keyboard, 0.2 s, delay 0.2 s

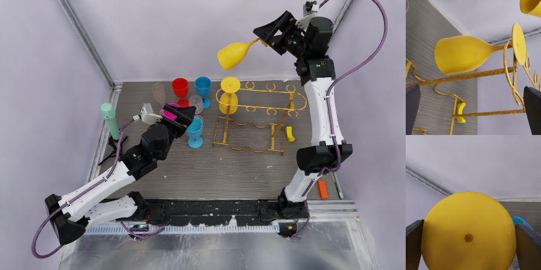R 195 478 659, -49 5 87, 65 69 33, 75. L -78 632 437, 24 14 96, 48 -87 0, 86. Camera 973, -3 87 49, 100 3 0

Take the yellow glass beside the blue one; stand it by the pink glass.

R> a7 f5 s19 k3 j4 x14 L> r12 w1 l5
